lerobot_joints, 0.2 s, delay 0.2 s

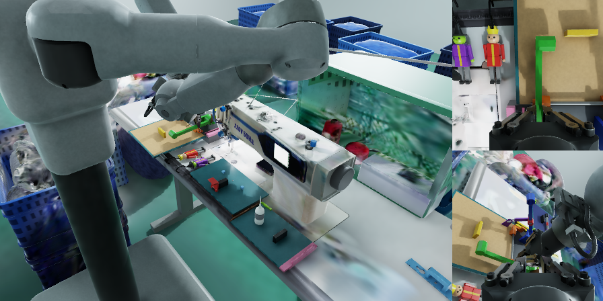R joints 28 54 -104 127 39 -23 34, 377 103 195, 50 71 -50, 71 0 70, 25. L joints -47 -70 123 -98 16 -10 29, 451 167 60, 11 0 -99, 1 100 0, 10. Camera -124 -763 711, 50 65 -58, 80 -61 0
{"right_j1.pos": 27.6, "right_j2.pos": 54.1, "right_j3.pos": -104.1, "right_j4.pos": 126.7, "right_j5.pos": 38.6, "right_j6.pos": -23.2, "right_j7.pos": 33.9, "right_grip.pos": 28, "left_j1.pos": -46.8, "left_j2.pos": -69.9, "left_j3.pos": 123.5, "left_j4.pos": -98.5, "left_j5.pos": 15.9, "left_j6.pos": -9.8, "left_j7.pos": 28.6, "left_grip.pos": 11}

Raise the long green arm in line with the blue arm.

{"right_j1.pos": 27.1, "right_j2.pos": 56.0, "right_j3.pos": -103.9, "right_j4.pos": 124.7, "right_j5.pos": 39.7, "right_j6.pos": -22.4, "right_j7.pos": 34.4, "right_grip.pos": 27, "left_j1.pos": -49.6, "left_j2.pos": -69.4, "left_j3.pos": 121.9, "left_j4.pos": -96.3, "left_j5.pos": 12.6, "left_j6.pos": -17.7, "left_j7.pos": 30.2, "left_grip.pos": 8}
